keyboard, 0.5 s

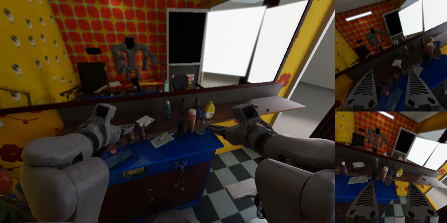R 240 313 442, -3 38 92, 94 -30 15, 119. L -214 311 446, -3 38 93, 94 33 -10, 119. Base. Camera 614, 0 51 86, 100 0 0

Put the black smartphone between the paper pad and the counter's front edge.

R> x1 B 20 -3 -0.4
